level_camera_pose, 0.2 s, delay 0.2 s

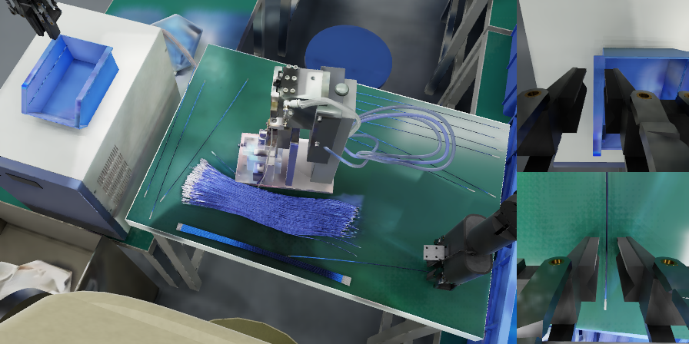R 348 918 212, 0 100 2, 16 -2 99, 15. L -431 739 664, 0 100 0, 95 0 -31, 16. Camera 938, 0 91 42, 100 0 0
R587730303500600502516498599015 L392685416500600500595500469016

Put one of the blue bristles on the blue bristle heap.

R587730303501600502516498599018 L392685416500600500595500469018
